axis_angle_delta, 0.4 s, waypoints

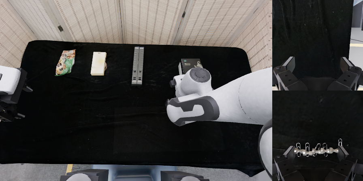R 403 -212 40, 0 -1 -100, 22 -97 0, 77. L 303 383 321, 1 -2 -100, -100 0 -1, 85. Camera 129 7 842, 40 0 -91, 2 -100 1

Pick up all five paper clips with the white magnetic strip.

right position: -0.1 -1.5 -0.4; rotation: -0.01 0.01 1.00 4.6; gripper: 3.7
left position: 0.0 0.0 0.0
